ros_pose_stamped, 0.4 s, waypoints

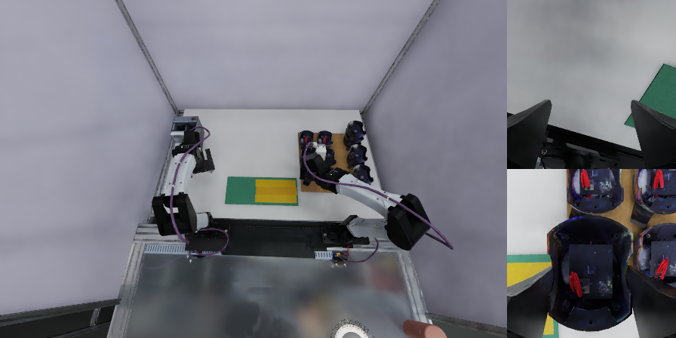R 271 -169 101, 72 -3 -70, -2 -100 3, 75. L 245 352 122, 32 17 -93, 34 -94 -6, 86. Camera -182 57 966, 47 5 -88, 4 -100 -3
right_pose: {position: {x: 0.2706, y: -0.1687, z: 0.1009}, orientation: {x: 0.921, y: -0.002, z: 0.389, w: 0.015}}
right_gripper: {position: 0.0755}
left_pose: {position: {x: 0.2453, y: 0.3517, z: 0.1222}, orientation: {x: -0.969, y: -0.163, z: -0.175, w: 0.058}}
left_gripper: {position: 0.0860}

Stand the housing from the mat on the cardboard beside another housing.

right_pose: {position: {x: 0.2750, y: -0.1765, z: 0.0589}, orientation: {x: 0.908, y: -0.007, z: 0.419, w: -0.008}}
right_gripper: {position: 0.0637}
left_pose: {position: {x: 0.2452, y: 0.3516, z: 0.1216}, orientation: {x: -0.969, y: -0.163, z: -0.178, w: 0.055}}
left_gripper: {position: 0.0869}
